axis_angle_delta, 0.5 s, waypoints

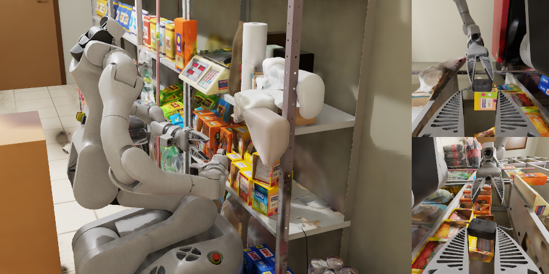R 389 -69 195, 49 86 -14, 8 11 99, 57. L 368 40 201, 29 -96 0, 0 0 -100, 73. Camera -303 -1646 915, 35 87 -34, 93 -37 0

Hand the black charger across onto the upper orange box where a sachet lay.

right position: -0.3 1.8 0.7; rotation: -0.63 -0.41 0.66 5.7; gripper: 4.8
left position: 0.4 -0.4 0.0; rotation: -0.55 -0.24 0.80 0.3; gripper: 7.4
